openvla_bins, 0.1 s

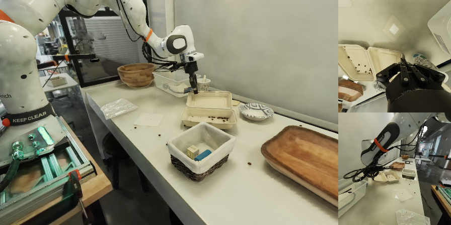R 153 -119 943, 26 91 32, 23 -38 89, 3. Camera 405, -5 -89 -46

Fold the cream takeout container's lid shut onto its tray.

127 123 121 142 128 125 0
